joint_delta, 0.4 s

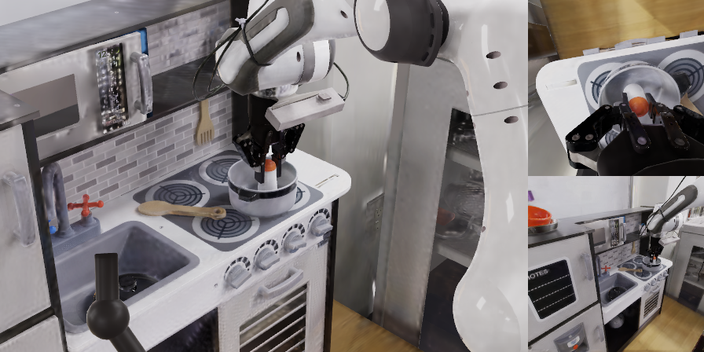R joints -18 31 -3 -100 2 133 -13, 638 -229 64, 4 -1 -100, 19 98 0, 31. Camera -245 697 809, 60 -62 -51, -72 -69 0

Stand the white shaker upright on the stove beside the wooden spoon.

R502461498527495425504470
